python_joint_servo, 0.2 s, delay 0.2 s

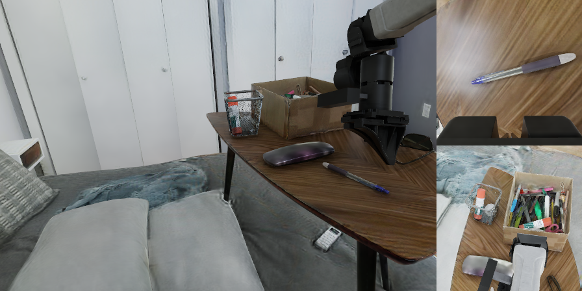R joints 0 129 102 -83 -13 -88, 345 -2 27, -33 22 -92, 94 -3 -35, 2. Camera -58 474 304, 88 -26 -39, -31 -95 -6
arm.servo_j([0.008, 2.248, 1.775, -1.443, -0.229, -1.536])
arm.gripper.move(0.002)

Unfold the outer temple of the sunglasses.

arm.servo_j([0.040, 2.234, 1.728, -1.460, -0.170, -1.667])
arm.gripper.move(0.000)
